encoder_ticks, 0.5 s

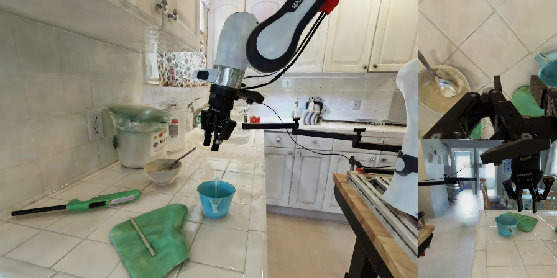R joints 6 5 0 -138 3 156 -46, 549 54 153, 20 3 -98, -74 66 -13, 41. Camera 402 618 311, 25 -94 -23, -96 -27 1
2114,2107,2045,483,2079,3821,1521,41

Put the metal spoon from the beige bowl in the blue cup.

1900,2326,2080,789,2366,3651,1051,40
